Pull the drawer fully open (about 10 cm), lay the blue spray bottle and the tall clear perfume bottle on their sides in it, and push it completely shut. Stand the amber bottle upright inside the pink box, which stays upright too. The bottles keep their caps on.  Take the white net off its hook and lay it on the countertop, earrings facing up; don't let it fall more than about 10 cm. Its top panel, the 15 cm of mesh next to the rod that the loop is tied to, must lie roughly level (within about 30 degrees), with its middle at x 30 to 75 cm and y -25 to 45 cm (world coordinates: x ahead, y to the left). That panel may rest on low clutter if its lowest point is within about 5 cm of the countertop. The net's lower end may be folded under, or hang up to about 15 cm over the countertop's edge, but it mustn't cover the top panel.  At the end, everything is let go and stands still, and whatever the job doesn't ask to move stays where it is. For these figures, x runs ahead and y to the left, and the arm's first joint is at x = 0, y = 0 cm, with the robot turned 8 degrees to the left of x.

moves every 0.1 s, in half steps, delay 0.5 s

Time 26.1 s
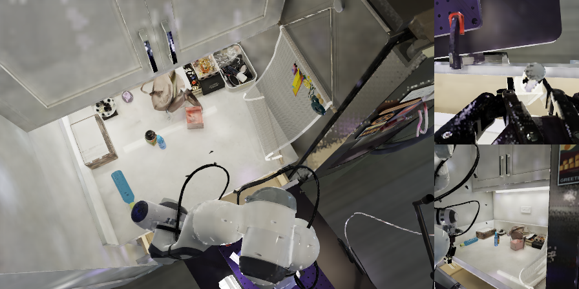C571 R467849279531595491413524458033e528700267

R475552509519492518490
R475552509519492518490
R475554509521492519490
R473556509520492521490
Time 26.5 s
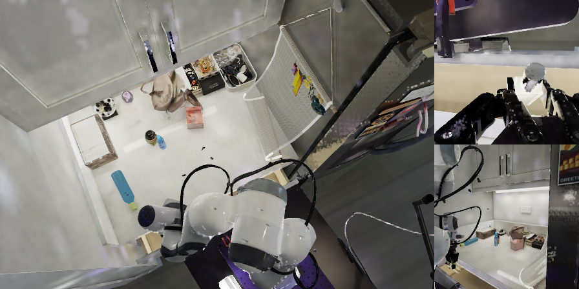C571 R468858284527596500413524458033e523703272

R472558511525490523490
R471562514529490524490
R469564514529490524490
R467568513526490521490
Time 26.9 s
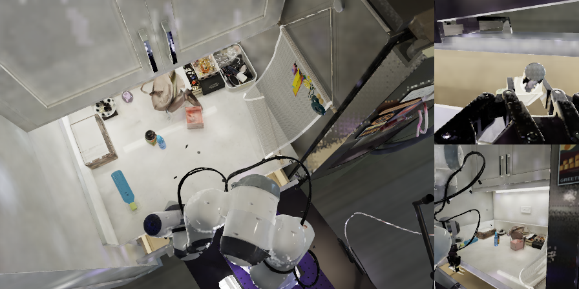C571 R467864289522597512413525458033e519705275

R467574507519490518490
R473580504514492514490
R480582503507494509490
R485582500503496503490
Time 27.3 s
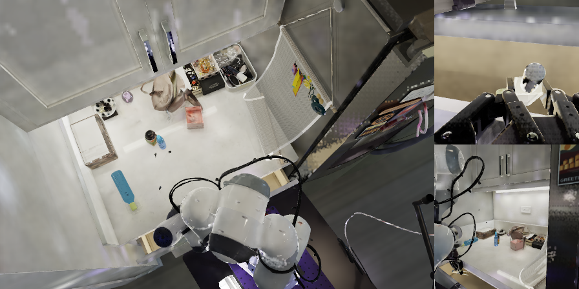C571 R467871295512595530412524459033e513708276

R489570496
R491560490
R488542487
R488528487
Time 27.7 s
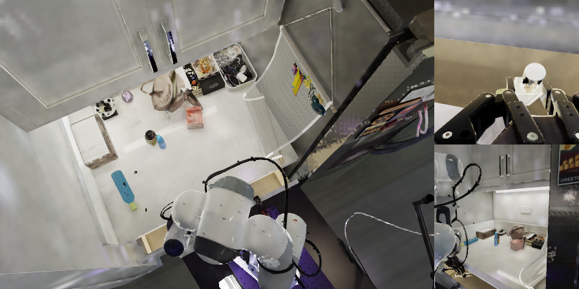C571 R465880300501590544412521458033e503715276

R486518486
R486512486
R488510487497496501522
R488510487497496501522
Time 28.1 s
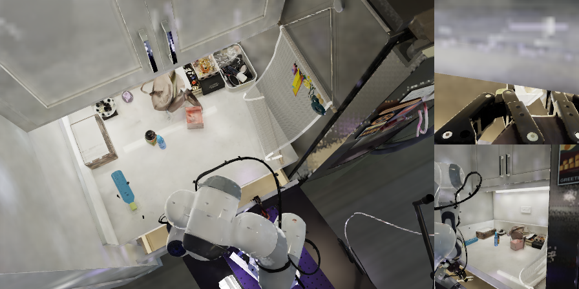C571 R465888301501589545412522459033e497721278

R488510487497496501522
R492510488496498500516
R497508490496498499506
R503506493
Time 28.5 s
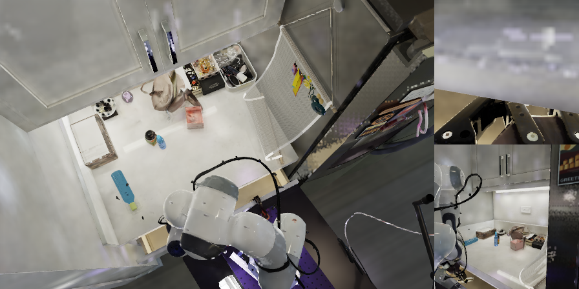C571 R465889301501589545412522459033e495722278

R505504493
R505502493
R505500493
R504498495
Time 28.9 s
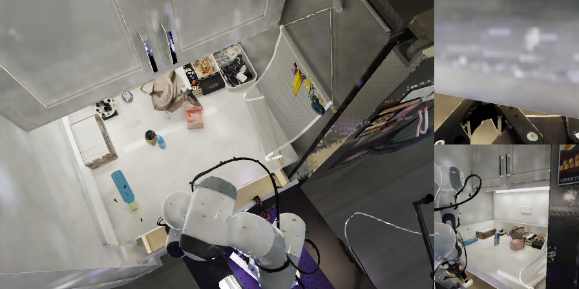C571 R463889300500589545412521457056e494723278

R505498498
R504498500
R504498500
R504498500
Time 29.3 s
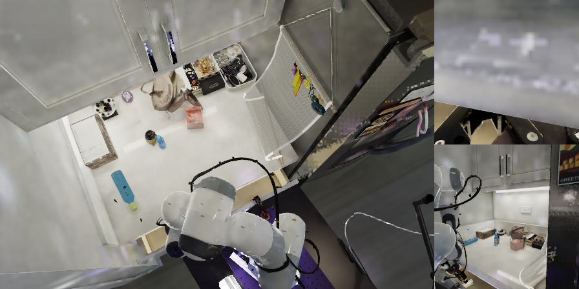C571 R463890300500590544412521457055e494724278

R504498500
R504498500
R504498500
R504498500
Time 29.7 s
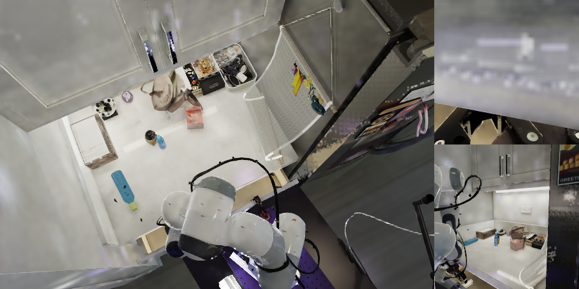C571 R463890300500590544412521457055e494724278

hold
hold
hold
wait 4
R498486495
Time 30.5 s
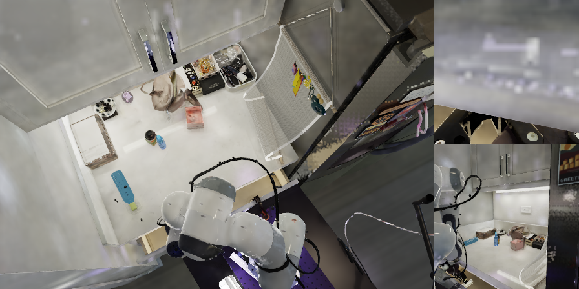C571 R464890300500590543412521457055e494723278

R498478489
R499452474497500501500
R500430461496500500500
R500408451493502497500
R502392445489502496500
R505380442485502494500
R510376442483502493500
R513372445481502493500
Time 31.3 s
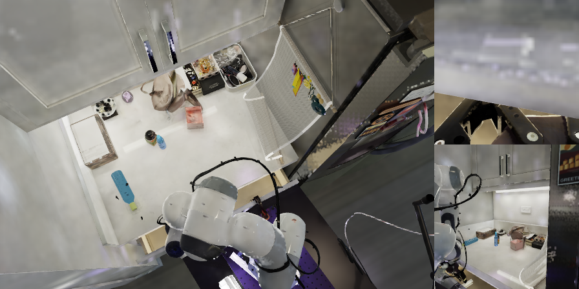C571 R464887297502591542412521457055e497720277

R514372448482502491500
R516374455486500492500
R517376462491500490500
R515380472493500491500
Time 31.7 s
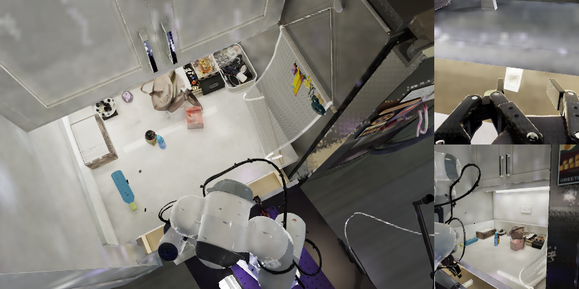C571 R462873289506594534412521458055e509710272

R512382479493502491500
R510382506487522501504
R509382527482542508500
R510384562475566520500
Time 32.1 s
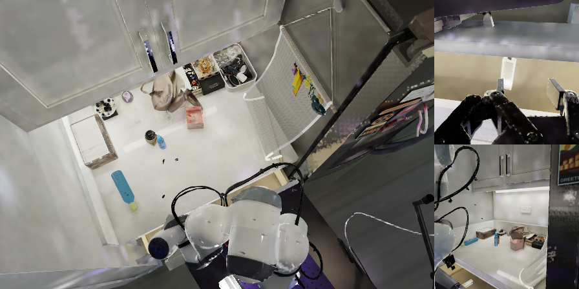C571 R461856280509597522411518458055e526701264

R510388590470584527500
R509408613468590528500
R510430622468590528500
R504454626466588526500
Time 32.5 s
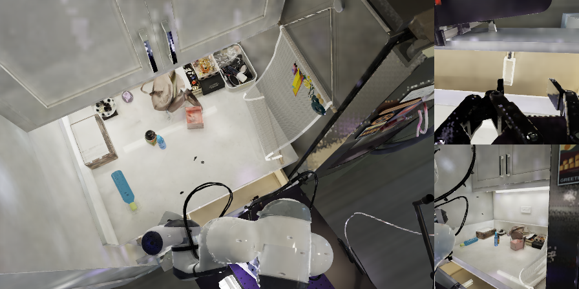C571 R461839280510599514407514465059e542697257

R494472626466584526500
R482480635468584526500
R474486642468584526500
R468492653466586526500
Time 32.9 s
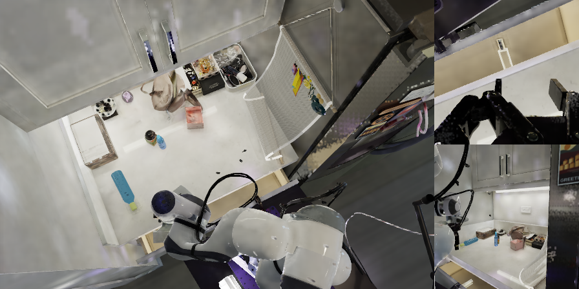C571 R461826294496600499400496502060e554696254

R467494661466588527500
R465496673463590529500
R464498681462594530500
R463498687461596530500
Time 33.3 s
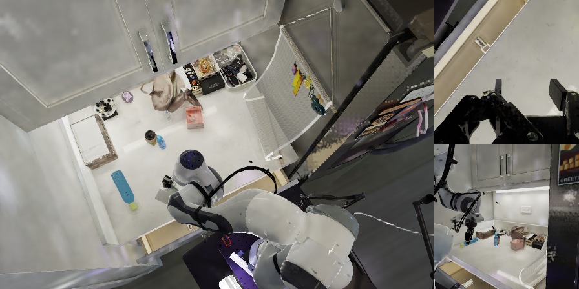C571 R462819316473595488416483552060e556696258

R461498689461596530500
R462502659465580523500
R463506627471564519500
R463512578479540509500
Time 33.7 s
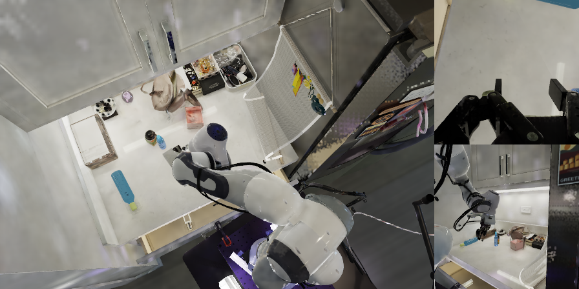C571 R460815340449586490454483587060e550697265

R466512543486522503500
R471512519489510500500
R473508509492506499500
R476508506492504499500
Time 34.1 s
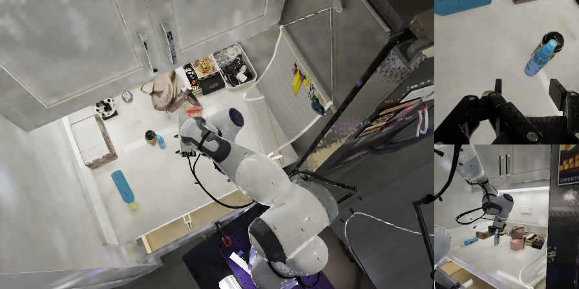C571 R459813364434575503497493600060e543698273

R477508504493502497500
R478508502494500498500
R481510499
R488508497
